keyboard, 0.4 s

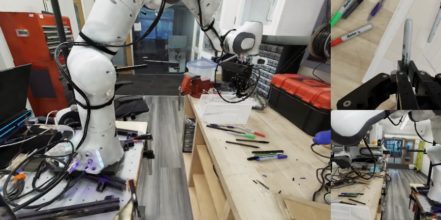R 403 309 803, 5 100 4, -44 -1 90, 11. Camera 469, 1 45 89, 100 -2 0

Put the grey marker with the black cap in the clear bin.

> r1 w6 x11
